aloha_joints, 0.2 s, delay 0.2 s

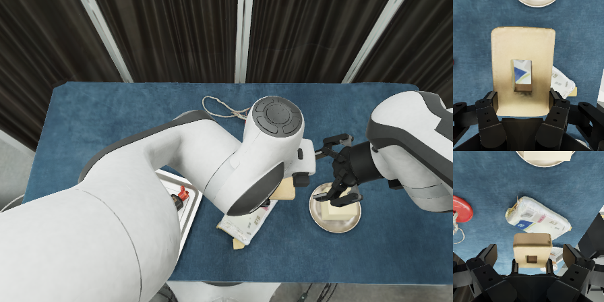R joints 11 -7 -20 -146 42 124 5, 416 -195 193, -2 60 -80, -100 -4 0, 85. L joints -20 7 -18 -133 3 140 2, 406 -74 159, -1 -1 -100, -100 -5 1, 59. Camera 208 -16 859, 37 3 -93, 4 -100 -1
[-0.354, 0.128, -0.313, -2.317, 0.045, 2.435, 0.036, 0.70, 0.195, -0.115, -0.344, -2.553, 0.740, 2.164, 0.091, 1.00]

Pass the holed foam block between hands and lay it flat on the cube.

[-0.343, 0.143, -0.322, -2.300, 0.071, 2.437, 0.028, 0.23, 0.195, -0.115, -0.344, -2.553, 0.740, 2.164, 0.091, 1.00]
